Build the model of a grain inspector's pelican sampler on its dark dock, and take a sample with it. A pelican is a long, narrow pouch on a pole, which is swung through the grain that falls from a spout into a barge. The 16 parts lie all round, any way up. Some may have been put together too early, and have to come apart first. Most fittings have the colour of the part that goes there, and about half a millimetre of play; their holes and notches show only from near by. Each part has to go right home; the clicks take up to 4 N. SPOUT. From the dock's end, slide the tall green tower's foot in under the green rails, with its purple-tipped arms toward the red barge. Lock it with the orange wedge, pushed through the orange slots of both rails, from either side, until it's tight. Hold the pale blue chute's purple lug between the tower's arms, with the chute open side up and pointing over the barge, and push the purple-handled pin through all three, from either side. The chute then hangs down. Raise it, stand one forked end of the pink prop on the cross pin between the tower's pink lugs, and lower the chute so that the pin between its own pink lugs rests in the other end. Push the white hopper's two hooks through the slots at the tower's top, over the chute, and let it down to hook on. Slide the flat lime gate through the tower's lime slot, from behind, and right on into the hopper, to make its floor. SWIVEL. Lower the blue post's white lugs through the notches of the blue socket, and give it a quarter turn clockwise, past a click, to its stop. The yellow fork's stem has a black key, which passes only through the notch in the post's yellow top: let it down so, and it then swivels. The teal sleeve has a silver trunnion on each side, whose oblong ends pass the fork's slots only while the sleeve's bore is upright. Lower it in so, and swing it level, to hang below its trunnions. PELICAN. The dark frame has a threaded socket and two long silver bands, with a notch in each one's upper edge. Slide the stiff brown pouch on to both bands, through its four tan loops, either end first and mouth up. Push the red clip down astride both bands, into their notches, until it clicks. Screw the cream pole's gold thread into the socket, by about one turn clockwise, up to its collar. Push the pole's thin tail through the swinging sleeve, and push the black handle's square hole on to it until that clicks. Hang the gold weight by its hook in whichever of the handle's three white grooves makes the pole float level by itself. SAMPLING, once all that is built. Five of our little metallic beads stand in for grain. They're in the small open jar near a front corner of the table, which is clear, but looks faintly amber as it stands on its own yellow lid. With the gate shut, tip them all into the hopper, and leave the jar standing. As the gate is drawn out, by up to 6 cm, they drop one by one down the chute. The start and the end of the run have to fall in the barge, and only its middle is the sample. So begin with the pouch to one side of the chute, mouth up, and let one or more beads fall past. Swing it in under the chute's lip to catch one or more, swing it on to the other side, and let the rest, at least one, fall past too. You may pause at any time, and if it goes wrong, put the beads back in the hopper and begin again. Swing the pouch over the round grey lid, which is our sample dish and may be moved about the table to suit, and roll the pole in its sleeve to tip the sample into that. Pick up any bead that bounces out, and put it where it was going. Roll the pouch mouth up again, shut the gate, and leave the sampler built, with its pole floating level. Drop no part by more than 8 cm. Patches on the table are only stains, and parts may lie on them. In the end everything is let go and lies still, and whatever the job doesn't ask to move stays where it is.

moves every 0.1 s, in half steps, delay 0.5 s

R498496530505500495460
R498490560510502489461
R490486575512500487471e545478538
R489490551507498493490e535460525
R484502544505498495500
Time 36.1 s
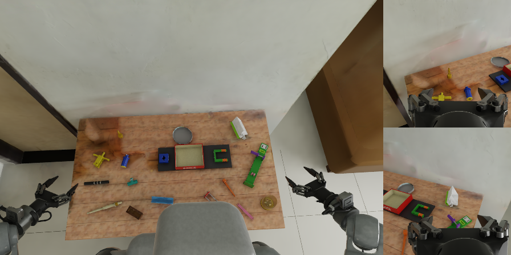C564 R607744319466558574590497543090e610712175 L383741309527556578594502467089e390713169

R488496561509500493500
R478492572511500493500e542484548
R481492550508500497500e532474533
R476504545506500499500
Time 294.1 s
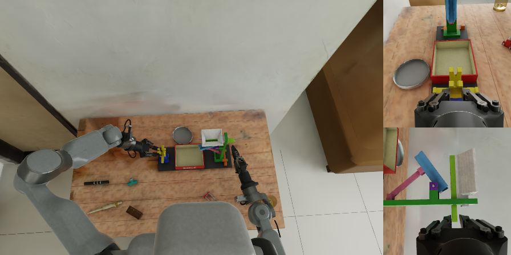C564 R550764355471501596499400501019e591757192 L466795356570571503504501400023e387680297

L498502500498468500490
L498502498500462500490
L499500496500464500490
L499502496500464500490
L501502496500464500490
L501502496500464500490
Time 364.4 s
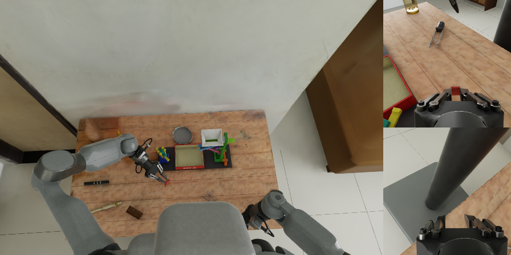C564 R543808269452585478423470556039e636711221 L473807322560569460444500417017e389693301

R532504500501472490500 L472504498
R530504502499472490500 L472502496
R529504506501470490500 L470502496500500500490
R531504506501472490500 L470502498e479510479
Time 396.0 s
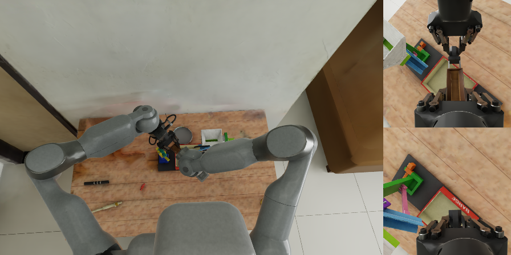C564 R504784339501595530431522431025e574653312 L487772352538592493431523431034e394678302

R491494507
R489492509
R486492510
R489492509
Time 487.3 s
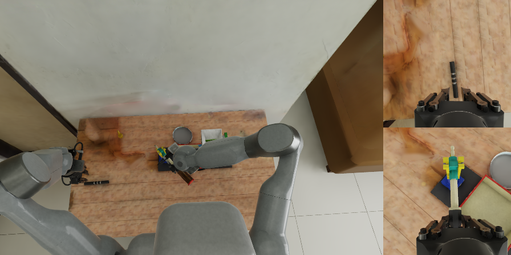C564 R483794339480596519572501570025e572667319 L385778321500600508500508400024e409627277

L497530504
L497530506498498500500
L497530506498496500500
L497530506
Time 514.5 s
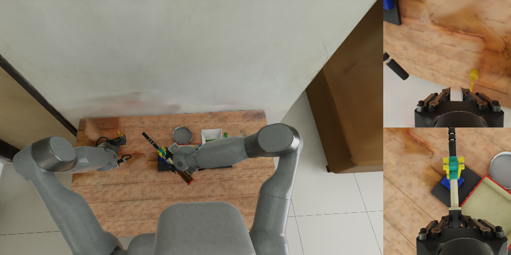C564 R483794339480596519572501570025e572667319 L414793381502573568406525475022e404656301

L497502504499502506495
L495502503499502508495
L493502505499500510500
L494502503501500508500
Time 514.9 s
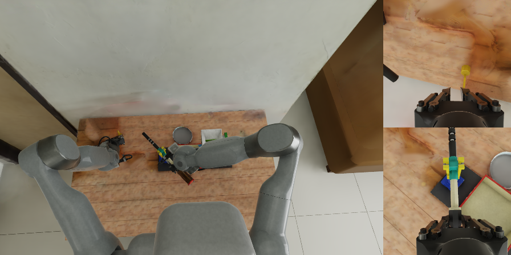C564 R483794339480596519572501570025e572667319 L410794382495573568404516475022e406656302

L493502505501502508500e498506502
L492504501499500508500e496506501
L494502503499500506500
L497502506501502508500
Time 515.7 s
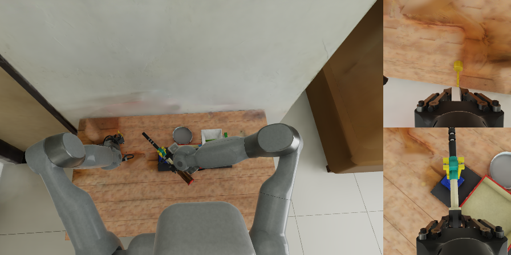C564 R483794339480596519572501570025e572667319 L407794383487572568403506475017e409657305

Le486504496
L504502501
L506502501
L504502501
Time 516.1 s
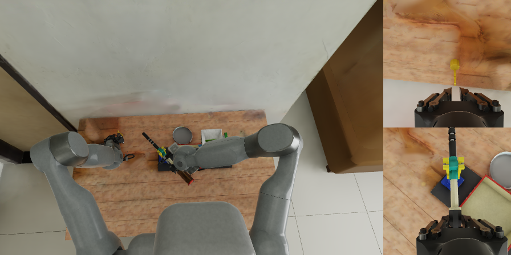C564 R483794339480596519572501570025e572667319 L405794384483571569403501475017e411658306

hold
hold
hold
hold
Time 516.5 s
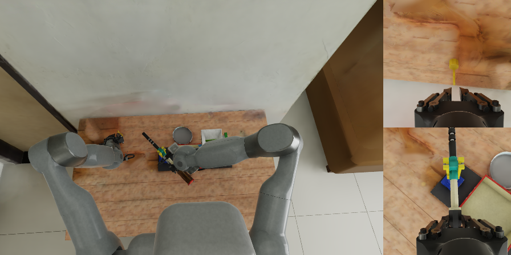C564 R483794339480596519572501570025e572667319 L405794384483571569403501475017e410658305

hold
L499508504
L499516510
L496518512
L498516512
L499514510502498502500
L499514508e486520502
L499510508e480518497
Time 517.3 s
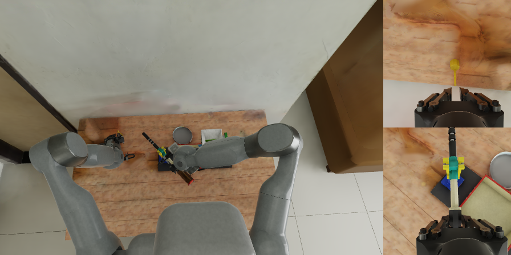C564 R483794339480596519572501570025e572667319 L405795385483571569403501475017e410659306

L495508507
L499508508
L497508508
L499508508
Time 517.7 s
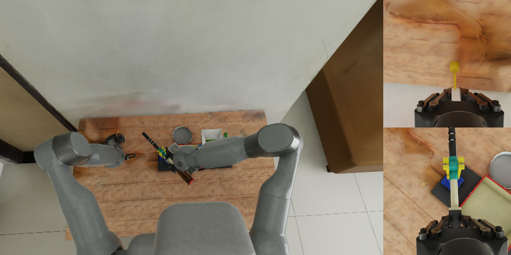C564 R483794339480596519572501570025e572667319 L405799387482570569403500475017e410663308

L499506508
L499508506e484512496
L499508506e480514495
L495508505
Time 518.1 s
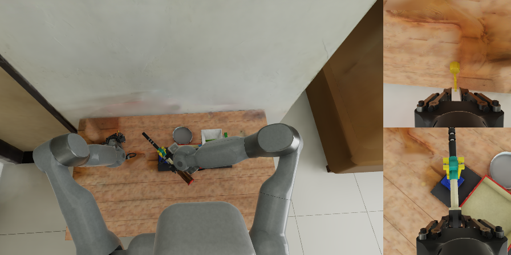C564 R483794339480596519572501570025e572667319 L404800388482570569403500475017e408666308

L497504506
L497504506
L499506506
L499508506
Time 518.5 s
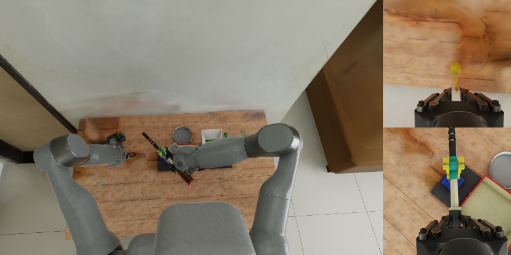C564 R483794339480596519572501570025e572667319 L404802390482570569403500475017e407668308

L497506508e486512496
L499504506e487508494
hold
hold
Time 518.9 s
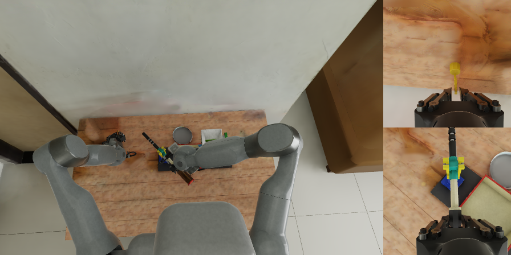C564 R483794339480596519572501570025e572667319 L404803391482570569403500475017e406669308

hold
hold
L498500500500500500483
L498502502500500500483
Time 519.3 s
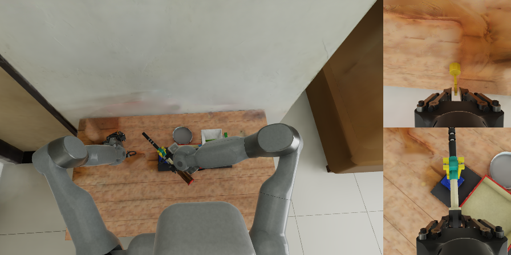C564 R483794339480596519572501570025e572667319 L403804392482570569403500475017e404671308

L498502502500500500491
hold
hold
hold
hold
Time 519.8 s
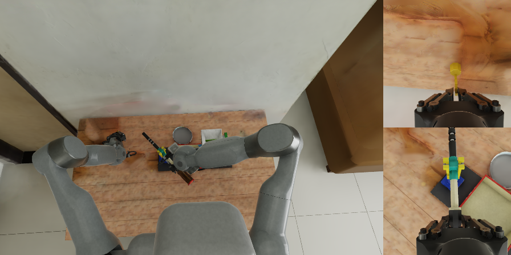C564 R483794339480596519572501570025e572667319 L403804392482570569403500475007e404671308

hold
L506470501500502500496
L514442504500506498496
L521446511502510498496
L525472509502512498496
L528490504500514500496e489496492
L527486508502514500496e489496492
L527484512504512499496
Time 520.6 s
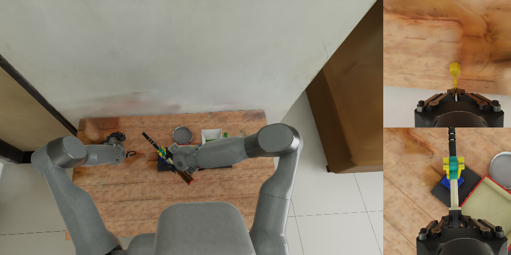C564 R483794339480596519572501570025e572667319 L404802392483571568403500476005e404670307

L527486510502512498496
L527486508502512498496
L527486508502512498496
L529488506502514500496
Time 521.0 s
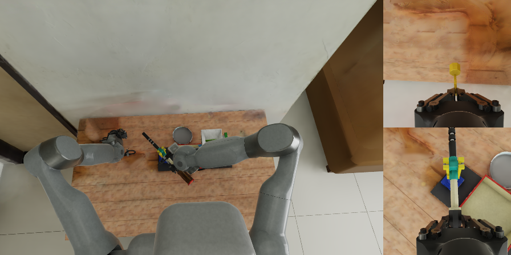C564 R483794339480596519572501570025e572667319 L409797393490570570401501485005e403665305

L529488506502514500496
L529488506502514500496e489498492
L522490505502510500496e485500492
L524488505502510498496
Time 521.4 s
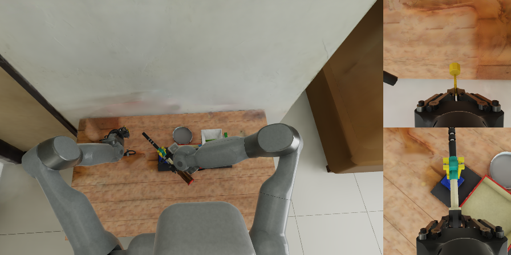C564 R483794339480596519572501570025e572667319 L415795394497570572400502494005e402664304

L530490502500514498496
L530488502500514498496
L526486502502514500496
L528486502502514500496
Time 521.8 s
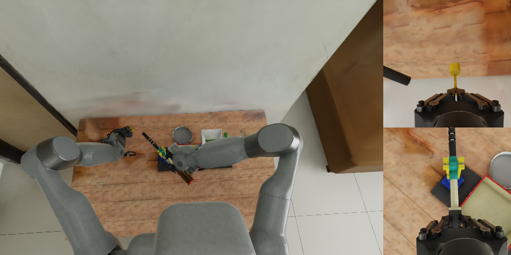C564 R483794339480596519572501570025e572667319 L420793395504569572400502504005e402664304

L522490501502510500496
L522488501502510500496
L527488498502514500496
L529486498502516500496e493496493
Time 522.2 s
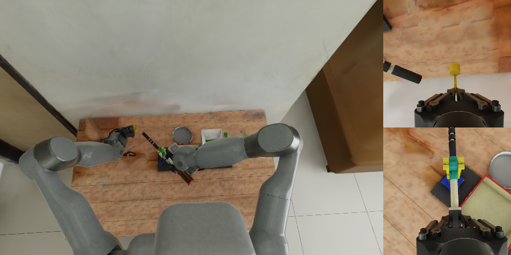C564 R483794339480596519572501570025e572667319 L426792395512569571401504513005e402663303

L527488498502514500496e493496493
L528486500500514500496
L522488501500510500496
L520488501502510500496
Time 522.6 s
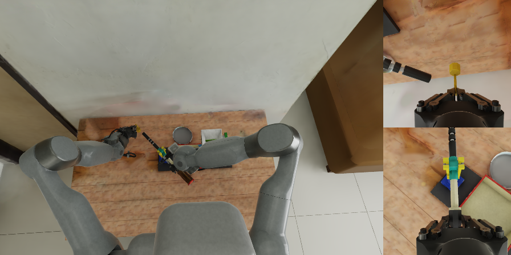C564 R483794339480596519572501570025e572667319 L431791395518569571402504522005e402662303

L523488495502514500496
L527486496502516500496
L527486496502514500496
L527488494502514502496
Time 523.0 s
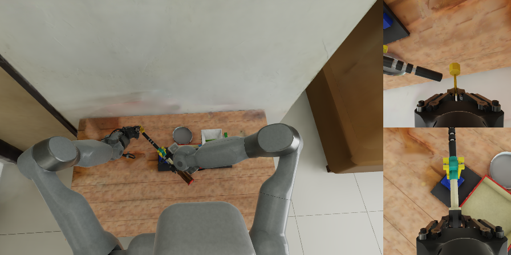C564 R483794339480596519572501570025e572667319 L437790393525569568405503532005e402662302

L525488491502516502496
L526488489502516502496e499494496
L524488489502516502496
L528488490502516500496
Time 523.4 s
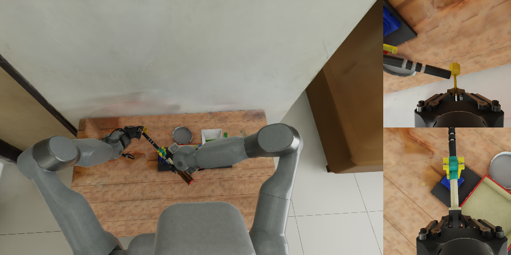C564 R483794339480596519572501570025e572667319 L442788392532569565409503541005e402660302

L523488493502514500496
L519490491502512502496
L515490490502512502496
L518490488500512502496
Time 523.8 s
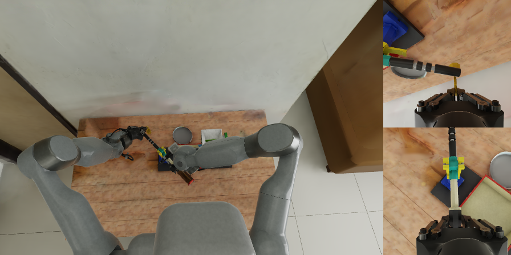C564 R483794339480596519572501570025e572667319 L447787390538569562414502551005e403659302

L513492492500512502496
L513492492502510502496
L509492495502508502496
L511492495502508500496
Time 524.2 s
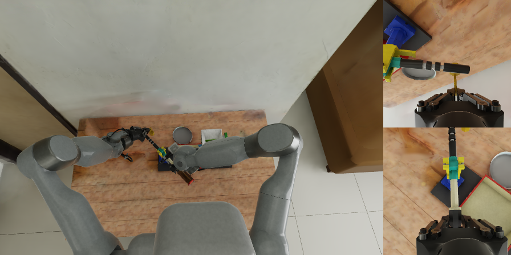C564 R483794339480596519572501570025e572667319 L451786387543569558419501559005e404658302

L508492497502506500496
L501494496
L499494494502504500496
L499496492
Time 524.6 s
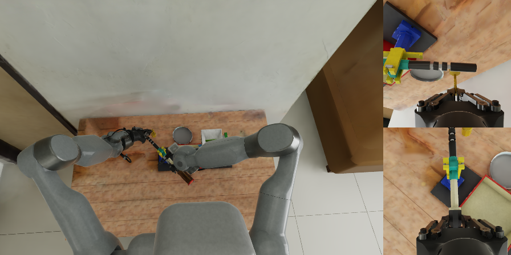C564 R483794339480596519572501570025e572667319 L454786385547570554424500565005e405657302

L497496494500502500496
L497496494500504502496e487498490
L495494493e485500490
L497492495
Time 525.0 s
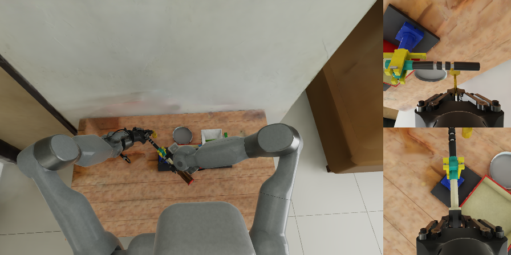C564 R483794339480596519572501570025e572667319 L455785383548570553427500568005e405656302

L501494494502502500496
L499496494
L497496494502504500496
L497494495
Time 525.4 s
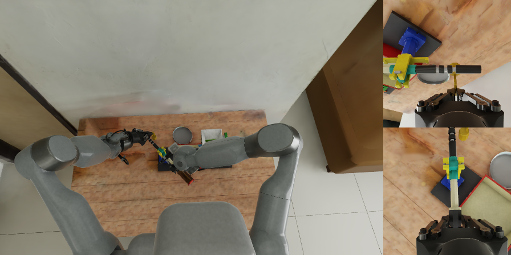C564 R483794339480596519572501570025e572667319 L455786381549571551429499570005e404656301

L498494500
L500494502
L500494502
L500494502
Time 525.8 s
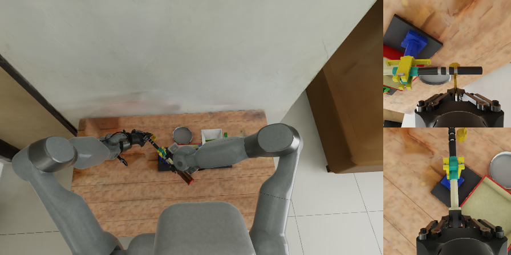C564 R483794339480596519572501570025e572667319 L454786379550571550430499571005e403656300

L500496502
hold
hold
L495500495
L489500492
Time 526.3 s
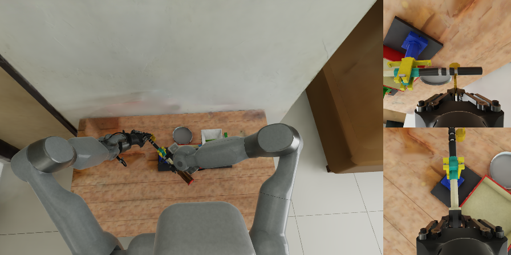C564 R483794339480596519572501570025e572667319 L454785379550571550430498572005e402656300

L487502492498500500496
L491500493
L491500493
L491500493e481504489
L493500495498498498496e481506489
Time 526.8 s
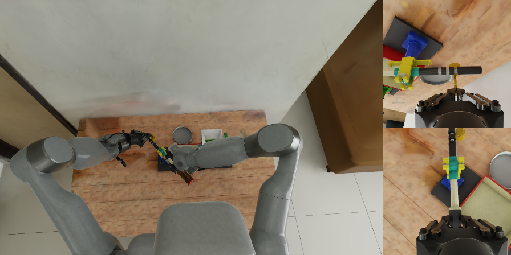C564 R483794339480596519572501570025e572667319 L453785378550570550430498572005e402655299

L496498497
L498498498
L498500498
L499502496
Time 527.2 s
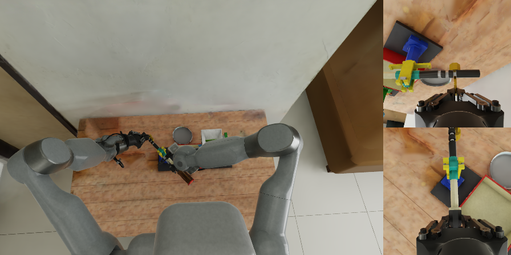C564 R483794339480596519572501570025e572667319 L451785377550571550431499572005e401655298

L501502494
L501500494
hold
L498500498
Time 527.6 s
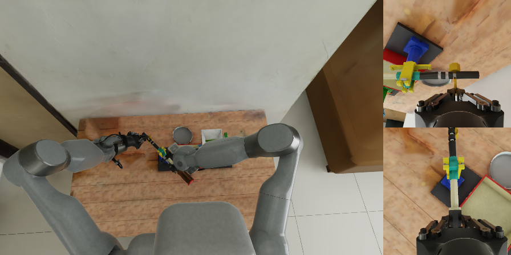C564 R483794339480596519572501570025e572667319 L450785376551570550430500571005e398655297

L498504498e487508494
L498508500e486512496
L500508500
L500510500
